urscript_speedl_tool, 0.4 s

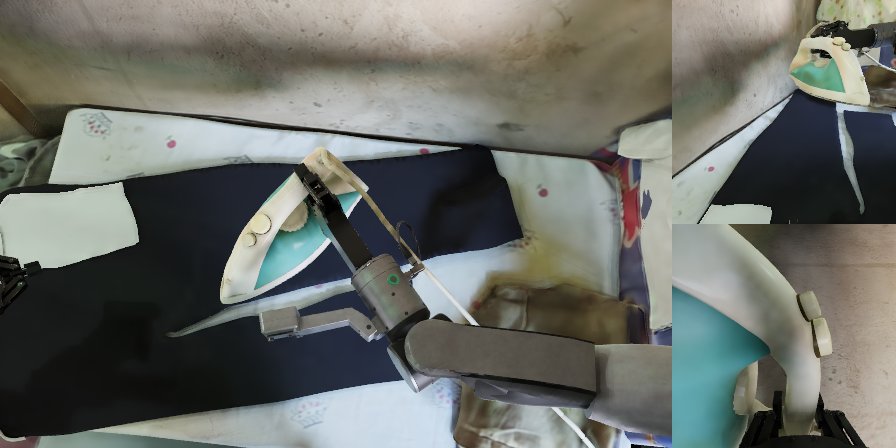R -38 697 281, -53 7 84, -2 -100 7, 27. L -416 807 194, 84 34 42, 45 1 -89, 0. Camera 948, 0 95 31, 100 0 0

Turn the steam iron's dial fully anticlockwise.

speedl(in_tool([0.106, 0.001, 0.053, 0.02, 0.24, -0.05]), a=5) # right
rq_move(255) # right
speedl(in_tool([0.000, 0.000, 0.000, 0.00, 0.00, 0.00]), a=5) # left
rq_move(255) # left
